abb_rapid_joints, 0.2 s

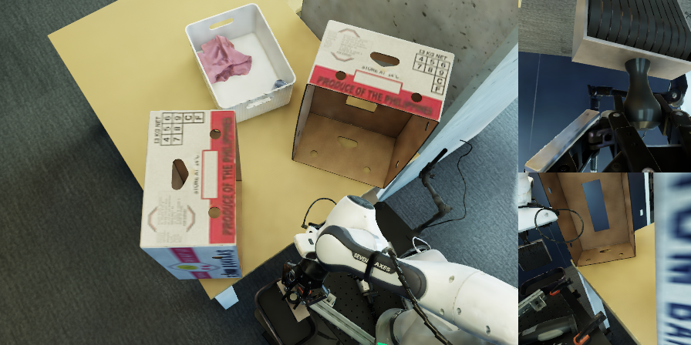R joints 10 -30 2 -163 55 115 -126, 269 226 276, -20 71 -68, -97 -25 3, 33. Camera 241 366 1509, 28 -22 -93, -61 -79 1
MoveAbsJ [9.8,-29.6,2.0,-163.3,54.9,115.2,-125.6], vmax, fine, tool0;
g_MoveTo 33.2;

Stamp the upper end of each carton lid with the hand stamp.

MoveAbsJ [13.7,-21.9,3.1,-164.4,62.4,121.0,-135.4], vmax, fine, tool0;
g_MoveTo 0.3;
